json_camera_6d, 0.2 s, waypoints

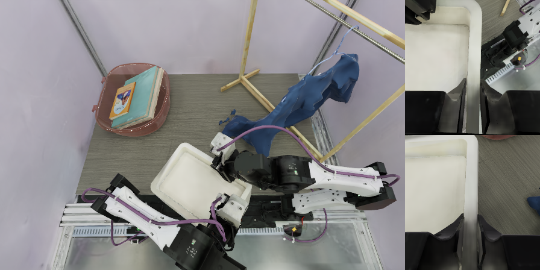R 40 90 704, -71 -22 67, 56 -75 35, 17. L 89 227 631, 56 -40 73, 81 44 -39, 14. Camera 956, -2 -49 -87
{"right": {"position": [0.040, 0.090, 0.704], "rotation": [-0.422, -0.623, -0.659, 0.562, -0.750, 0.349], "gripper": 0.017}, "left": {"position": [0.089, 0.227, 0.631], "rotation": [0.165, -0.805, -0.571, 0.811, 0.439, -0.385], "gripper": 0.014}}

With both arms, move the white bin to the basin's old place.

{"right": {"position": [0.036, 0.085, 0.694], "rotation": [-0.369, -0.641, -0.673, 0.570, -0.728, 0.380], "gripper": 0.000}, "left": {"position": [0.087, 0.221, 0.625], "rotation": [0.132, -0.803, -0.582, 0.807, 0.428, -0.408], "gripper": 0.000}}
